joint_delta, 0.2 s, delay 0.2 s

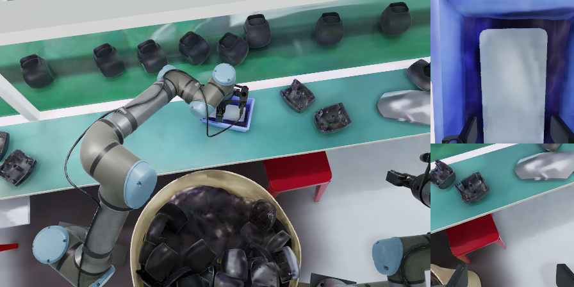R joints -73 -55 -112 -78 83 15, 375 -536 416, 46 0 -89, 0 -100 0, 87. L joints -115 -135 -71 -64 92 63, 630 41 47, 0 0 -100, -100 -3 0, 76. Camera 27 -50 1485, 30 6 -95, 19 -98 0

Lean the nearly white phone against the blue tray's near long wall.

L500497497506500500501
